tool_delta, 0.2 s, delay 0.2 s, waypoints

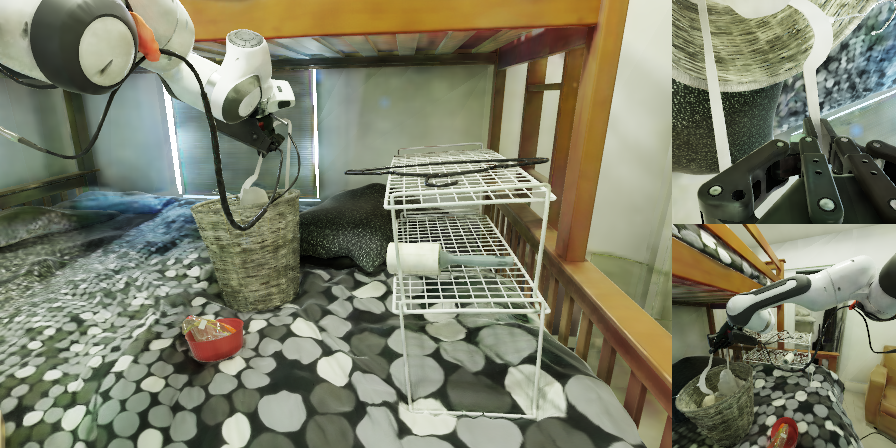R -196 143 1099, -7 72 69, -88 -36 29, 10. Camera 511, 0 30 95, 100 1 0

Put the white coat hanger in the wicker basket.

R501500500499499500541
